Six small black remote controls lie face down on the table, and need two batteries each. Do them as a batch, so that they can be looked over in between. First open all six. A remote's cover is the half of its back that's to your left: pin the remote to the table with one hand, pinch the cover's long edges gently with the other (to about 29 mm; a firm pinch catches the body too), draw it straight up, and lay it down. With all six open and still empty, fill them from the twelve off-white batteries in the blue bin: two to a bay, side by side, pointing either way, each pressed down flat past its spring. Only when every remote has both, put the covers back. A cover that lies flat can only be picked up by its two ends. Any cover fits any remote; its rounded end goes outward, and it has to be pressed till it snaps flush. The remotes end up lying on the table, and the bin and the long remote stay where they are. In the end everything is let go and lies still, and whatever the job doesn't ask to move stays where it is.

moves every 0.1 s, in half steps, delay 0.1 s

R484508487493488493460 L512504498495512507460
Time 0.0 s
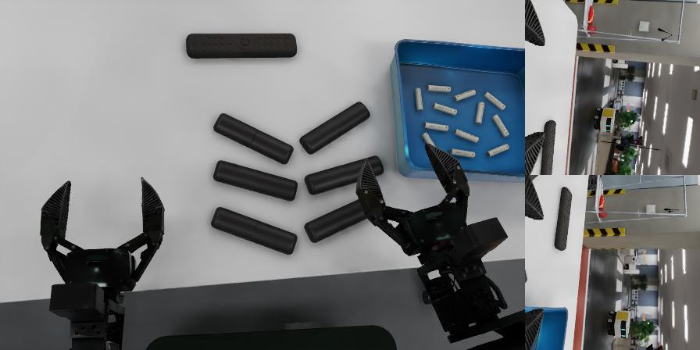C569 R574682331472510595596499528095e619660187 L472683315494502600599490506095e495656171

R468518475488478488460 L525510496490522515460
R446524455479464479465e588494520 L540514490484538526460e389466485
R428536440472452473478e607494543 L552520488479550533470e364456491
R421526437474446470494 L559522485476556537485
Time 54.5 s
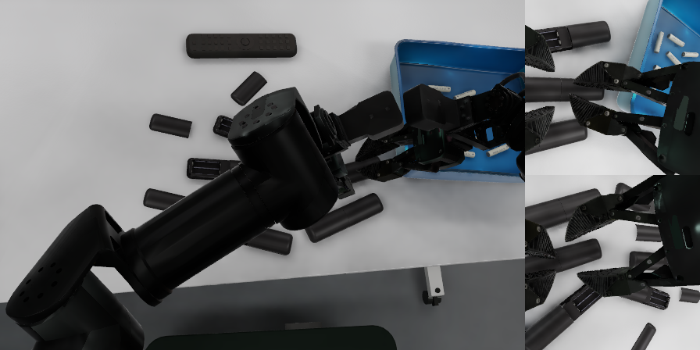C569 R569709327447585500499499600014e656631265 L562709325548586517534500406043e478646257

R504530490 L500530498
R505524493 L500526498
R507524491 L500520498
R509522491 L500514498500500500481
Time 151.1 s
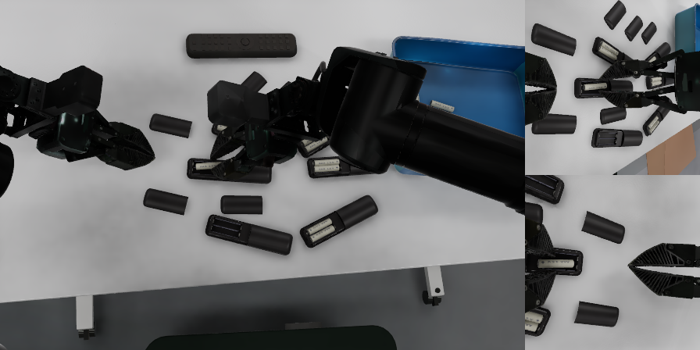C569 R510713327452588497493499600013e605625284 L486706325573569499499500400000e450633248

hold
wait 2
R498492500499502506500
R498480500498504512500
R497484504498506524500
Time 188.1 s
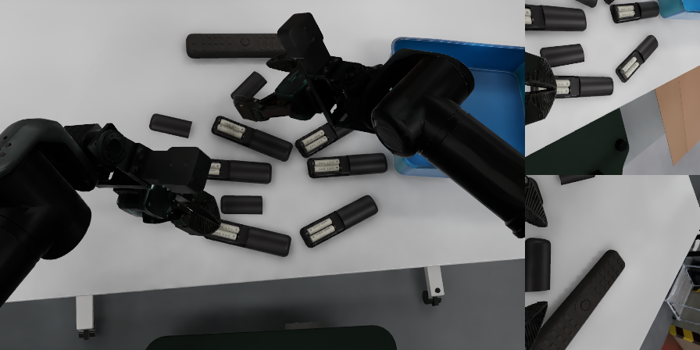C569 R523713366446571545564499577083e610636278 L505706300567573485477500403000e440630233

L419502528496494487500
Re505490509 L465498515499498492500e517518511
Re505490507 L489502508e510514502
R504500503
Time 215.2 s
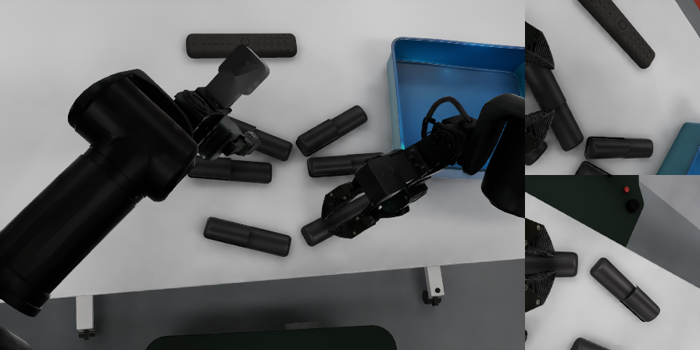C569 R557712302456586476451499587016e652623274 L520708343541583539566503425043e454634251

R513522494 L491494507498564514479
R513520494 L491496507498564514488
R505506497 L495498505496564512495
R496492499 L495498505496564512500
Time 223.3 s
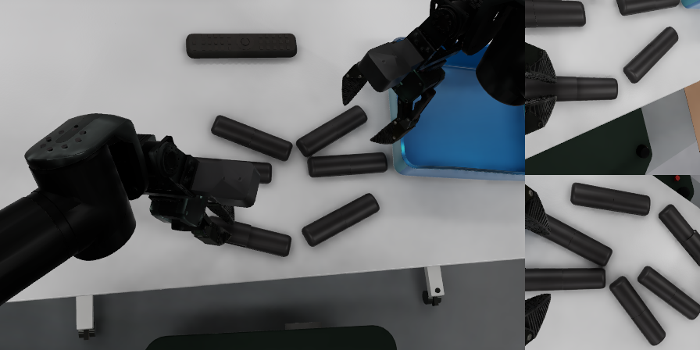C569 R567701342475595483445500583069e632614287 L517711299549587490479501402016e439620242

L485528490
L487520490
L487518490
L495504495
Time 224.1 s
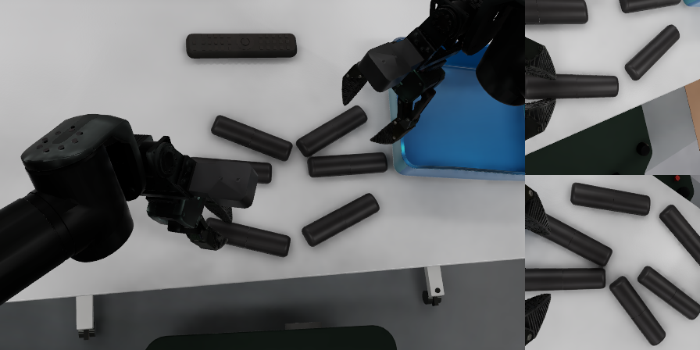C569 R567701342475595483445500583069e632614287 L515708298548587489479499402034e437618241

L443446501502500500527
L465470501500500500516
L487488504500498500507
hold
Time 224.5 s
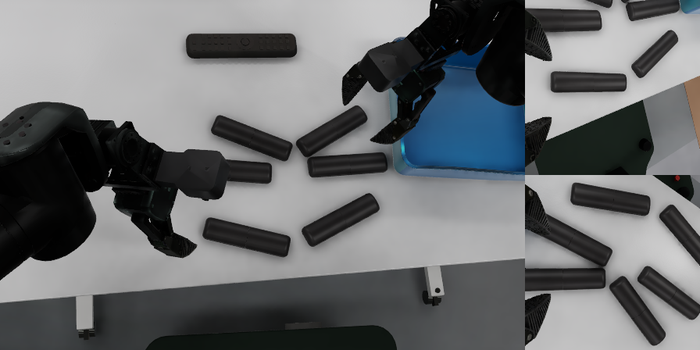C569 R567701342475595483445500583069e632614287 L506700298548587490480500402069e433613236

hold
hold
hold
hold
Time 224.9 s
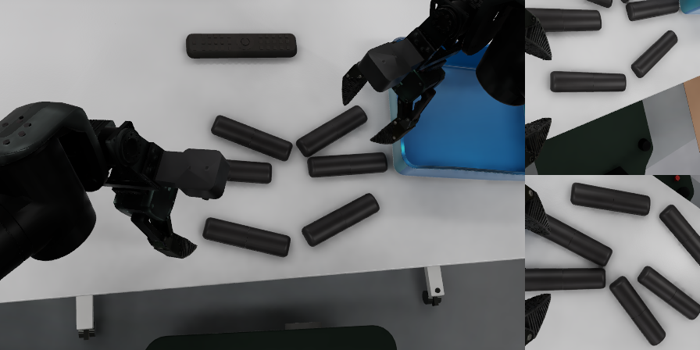C569 R567701342475595483445500583069e632614287 L506700298548587490480500402069e433613236

hold
hold
hold
hold
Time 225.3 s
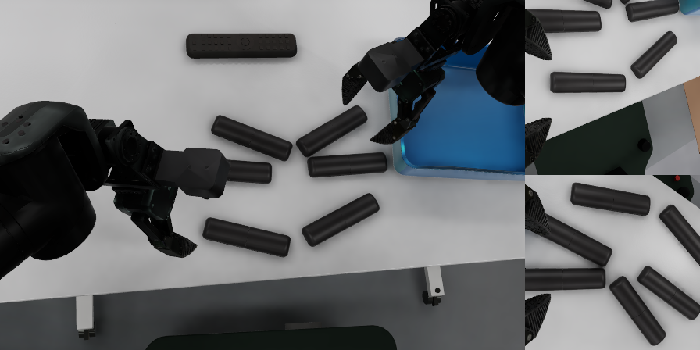C569 R567701342475595483445500583069e632614287 L506700298548587490480500402069e433613236

hold
hold
hold
hold
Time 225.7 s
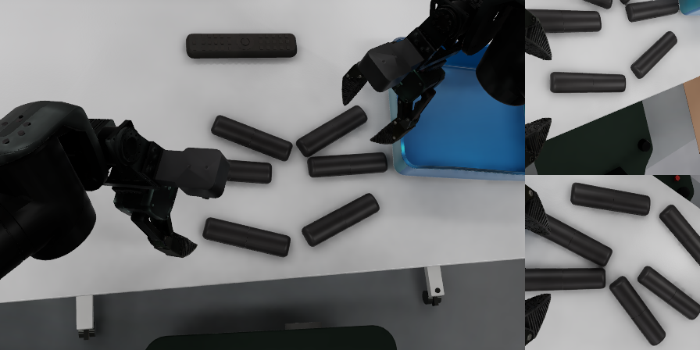C569 R567701342475595483445500583069e632614287 L506700298548587490480500402069e433613236

done
